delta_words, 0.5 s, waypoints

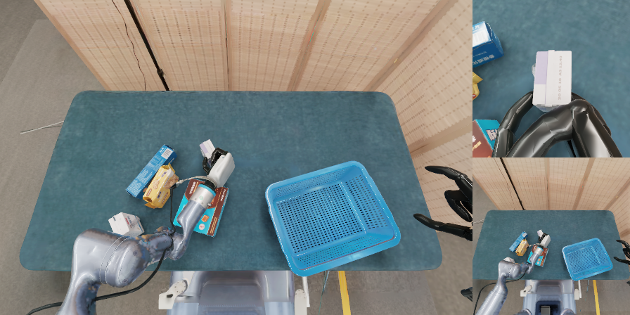R 378 398 85, -65 60 46, -14 -69 71, 100, tips -26 71 136, -32 156 134, -34 78 85, -46 79 69, -62 78 62. L -83 658 277, -41 71 57, 84 5 55, 39, tips 21 94 116, 39 128 134, 37 79 83, 48 81 66, 63 82 57. Camera 733, 1 92 38, 100 -1 0

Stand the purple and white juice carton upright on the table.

R right 0 L right 3 up 10 near 5 tipaway 0 open 30t503495506i500508501m500500500
